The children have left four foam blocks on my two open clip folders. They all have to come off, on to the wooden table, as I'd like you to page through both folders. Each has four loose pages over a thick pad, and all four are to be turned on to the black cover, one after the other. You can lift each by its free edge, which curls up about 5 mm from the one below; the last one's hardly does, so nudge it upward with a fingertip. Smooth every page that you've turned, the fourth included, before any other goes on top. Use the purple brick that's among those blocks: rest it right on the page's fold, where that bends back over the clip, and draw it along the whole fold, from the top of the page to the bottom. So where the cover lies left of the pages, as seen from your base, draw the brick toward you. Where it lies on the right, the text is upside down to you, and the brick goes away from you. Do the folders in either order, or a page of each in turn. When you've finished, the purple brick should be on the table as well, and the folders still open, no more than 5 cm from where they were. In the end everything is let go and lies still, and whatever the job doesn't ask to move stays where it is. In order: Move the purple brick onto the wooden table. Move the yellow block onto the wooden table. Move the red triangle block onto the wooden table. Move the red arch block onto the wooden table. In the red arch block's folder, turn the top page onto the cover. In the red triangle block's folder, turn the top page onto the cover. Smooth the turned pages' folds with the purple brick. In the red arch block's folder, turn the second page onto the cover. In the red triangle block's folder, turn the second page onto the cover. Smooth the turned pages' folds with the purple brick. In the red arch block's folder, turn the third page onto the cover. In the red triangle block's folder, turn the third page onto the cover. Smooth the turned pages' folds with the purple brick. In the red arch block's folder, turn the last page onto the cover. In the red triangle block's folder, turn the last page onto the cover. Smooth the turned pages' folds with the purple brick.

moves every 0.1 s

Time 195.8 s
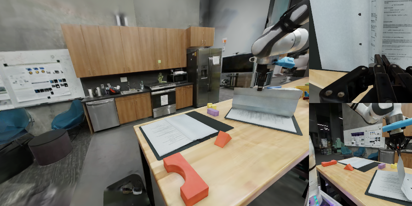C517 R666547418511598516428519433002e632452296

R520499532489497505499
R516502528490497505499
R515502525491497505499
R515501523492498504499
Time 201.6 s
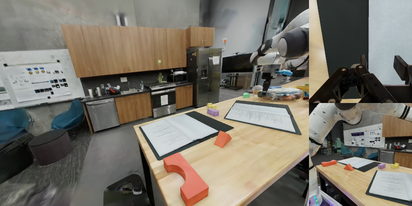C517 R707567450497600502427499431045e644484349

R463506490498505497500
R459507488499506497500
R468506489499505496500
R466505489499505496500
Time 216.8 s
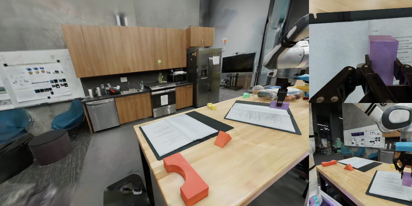C517 R688572404499600500425499434032e634456311

R534500480500495499490
R538502478500494499490
R532502482501496499490
R523511489
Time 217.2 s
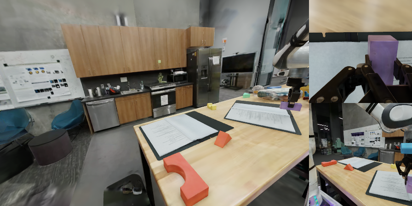C517 R698572398499600500428500430032e636456311

R513519495
R507523499
R506524500
R507520501
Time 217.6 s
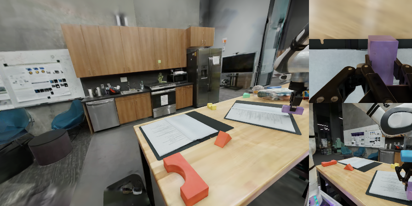C517 R699578397499600501429500430032e636457313

R507516501
R507512501
R506510501
R505509501
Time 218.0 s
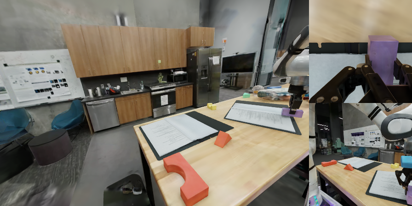C517 R700582397499600500429500430032e637458316

R505510502
R504509502
R504507502
R504506501
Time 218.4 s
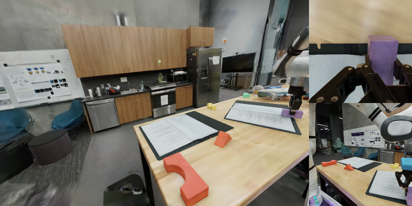C517 R700583397499600501429500430032e637458317

R504506501
R504506501
R504506501
R504506501
R504505501
R504505501
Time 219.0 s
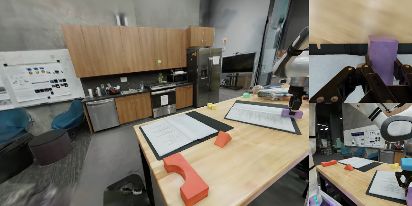C517 R700583397499600501429500430032e636458317

R504505501
R504505501
R504505501
R504505501
R504505501
R493505512
R483505522
R473505532
R464506539
R459507542
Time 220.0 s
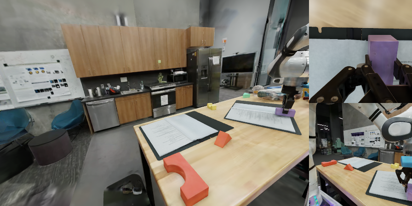C517 R694583404499600502430501428032e635458318

R458507542
R459507541497502500490
R459507539497502500490
R459507538497503500490
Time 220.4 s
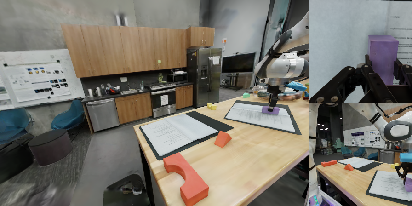C517 R684583415500600504431503427032e633460323

R458507538497503500490
R457507538496503501490
R457507538496503501490
R457507538496504501490
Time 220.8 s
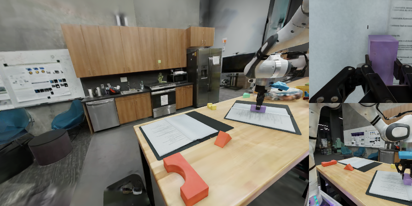C517 R674583425500600504431503427032e630462327

R458507538496504500490
R458507537496503500490
R458507538496503500490
R458507537496503500490
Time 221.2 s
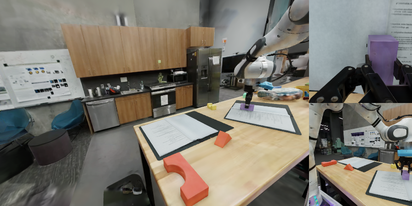C517 R663583435500600504431503427032e628465333

R459507537496504500490
R463507534496504500490
R466507531496503500490
R468507529496503500490
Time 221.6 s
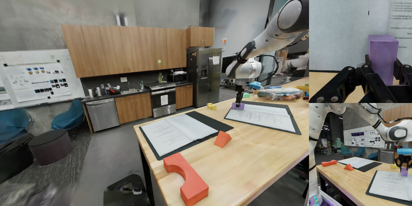C517 R654583444500600503431502427032e625468337

R468506528496503500490
R471485518497504500490
R473463507497504500490
R469462491497505500490
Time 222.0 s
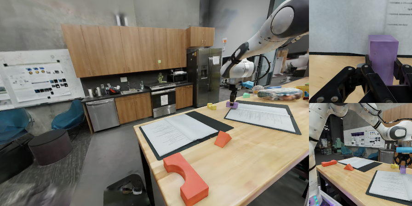C517 R647581450499600503431501428032e623470340

R467465478497506500490
R464472467497507499490
R473481467497506498490
R472486462497506498490
